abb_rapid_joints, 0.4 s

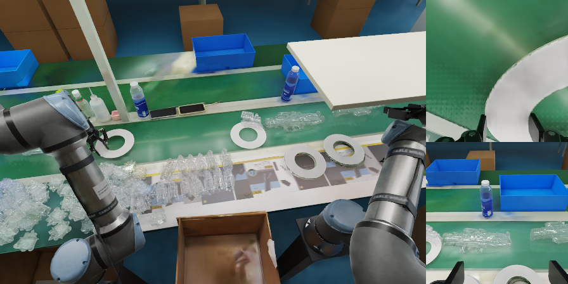R joints -136 -51 -130 -42 128 -30, 260 -660 429, 84 0 -54, 0 -100 1, 88. L joints -66 -125 -88 -86 81 -17, 562 489 33, -37 -33 -87, 67 -74 -1, 48. Camera -221 47 960, 63 -10 -77, -16 -99 0
T_ROB_R: MoveAbsJ [-136.5,-50.5,-130.2,-42.3,127.5,-30.2], vmax, fine, tool0;
T_ROB_R: g_MoveTo 87.6;
T_ROB_L: MoveAbsJ [-66.2,-125.0,-87.5,-85.6,81.4,-16.7], vmax, fine, tool0;
T_ROB_L: g_MoveTo 48.4;

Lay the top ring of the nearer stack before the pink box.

T_ROB_L: MoveAbsJ [-64.6,-125.3,-88.1,-85.7,81.8,-14.8], vmax, fine, tool0;
T_ROB_L: g_MoveTo 8.2;
